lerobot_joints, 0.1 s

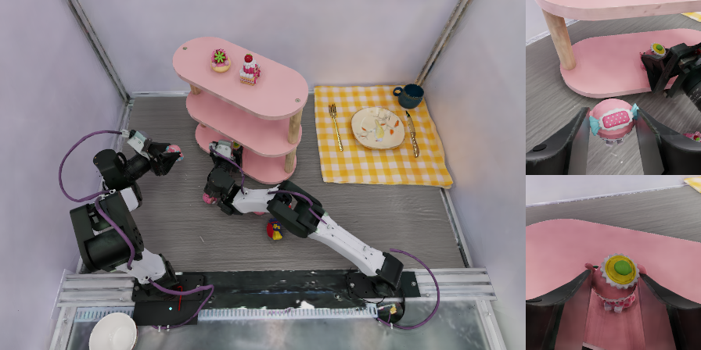R joints 60 161 117 64 77 -20, 441 126 77, 95 -30 7, -30 -95 0, 41. L joints 24 88 33 47 66 7, 375 306 162, 74 -67 -5, -67 -74 -1, 41. Camera -174 26 955, 50 0 -87, -1 -100 -1
{"right_j1.pos": 59.8, "right_j2.pos": 160.9, "right_j3.pos": 116.8, "right_j4.pos": 64.5, "right_j5.pos": 76.7, "right_j6.pos": -19.8, "right_grip.pos": 47, "left_j1.pos": 24.0, "left_j2.pos": 87.7, "left_j3.pos": 33.3, "left_j4.pos": 47.0, "left_j5.pos": 66.0, "left_j6.pos": 7.2, "left_grip.pos": 47}

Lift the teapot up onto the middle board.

{"right_j1.pos": 59.8, "right_j2.pos": 160.9, "right_j3.pos": 116.8, "right_j4.pos": 64.5, "right_j5.pos": 76.7, "right_j6.pos": -19.8, "right_grip.pos": 0, "left_j1.pos": 24.0, "left_j2.pos": 87.7, "left_j3.pos": 33.3, "left_j4.pos": 47.0, "left_j5.pos": 66.0, "left_j6.pos": 7.2, "left_grip.pos": 0}
